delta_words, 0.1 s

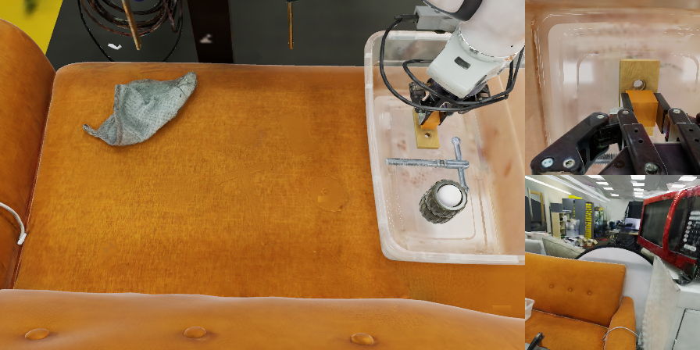R 312 626 439, -1 100 5, 100 1 -4, 25. Camera 675, 0 89 45, 100 0 0

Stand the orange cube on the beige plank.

R left 1 up 1 away 1 tipaway 0 close 21
